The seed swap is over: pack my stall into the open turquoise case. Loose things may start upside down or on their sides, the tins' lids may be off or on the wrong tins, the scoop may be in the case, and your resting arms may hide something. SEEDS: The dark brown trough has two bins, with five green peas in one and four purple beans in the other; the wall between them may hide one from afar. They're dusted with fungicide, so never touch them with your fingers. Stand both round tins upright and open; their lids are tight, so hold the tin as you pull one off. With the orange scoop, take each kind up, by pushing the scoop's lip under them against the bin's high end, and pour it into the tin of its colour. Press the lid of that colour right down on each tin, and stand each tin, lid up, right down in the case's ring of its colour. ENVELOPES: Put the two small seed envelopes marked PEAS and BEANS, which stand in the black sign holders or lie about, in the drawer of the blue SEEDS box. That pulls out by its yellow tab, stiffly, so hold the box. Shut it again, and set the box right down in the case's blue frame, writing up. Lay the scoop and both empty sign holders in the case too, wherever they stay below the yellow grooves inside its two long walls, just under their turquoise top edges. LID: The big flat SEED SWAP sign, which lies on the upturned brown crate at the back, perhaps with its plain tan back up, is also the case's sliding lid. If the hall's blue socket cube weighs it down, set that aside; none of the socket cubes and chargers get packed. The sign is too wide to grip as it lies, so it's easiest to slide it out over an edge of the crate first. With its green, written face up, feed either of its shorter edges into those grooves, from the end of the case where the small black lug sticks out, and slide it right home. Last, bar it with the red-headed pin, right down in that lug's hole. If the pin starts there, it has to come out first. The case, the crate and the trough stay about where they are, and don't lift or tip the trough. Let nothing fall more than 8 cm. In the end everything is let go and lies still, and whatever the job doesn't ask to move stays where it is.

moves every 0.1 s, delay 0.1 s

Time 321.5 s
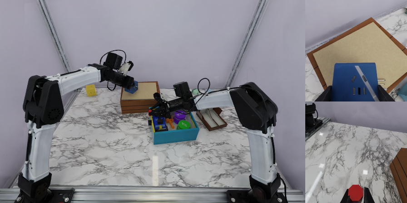C540 R495633377405530489487492599015 L467620426538565566587500450058

R500504500
R500504500
R500503500
R501504498496502495490 L488493495502496500490
R503505497493505490490 L476486490504491500490
R504505496491507487490 L467481485505488500490
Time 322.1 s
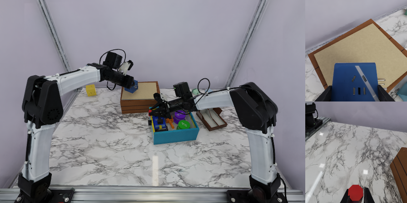C540 R496634377406532490487494599015 L466618424537564567587501451058

R504498494491509484490 L463486480505488499490
R502488492492510484490 L460496480504489498490
R499480491494510485490 L458510481502490499490
R497475490494511485490 L456519482500491499490
R498477489494511484490 L456521483500491499490
